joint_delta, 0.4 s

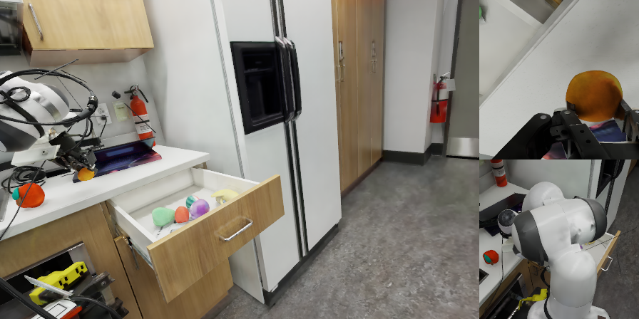R joints 25 6 29 -141 -61 169 71, 300 484 268, 38 32 -87, -65 76 0, 42. Camera 185 -437 458, 62 73 -29, 72 -68 -15

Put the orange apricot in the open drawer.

R501394468404944506007460
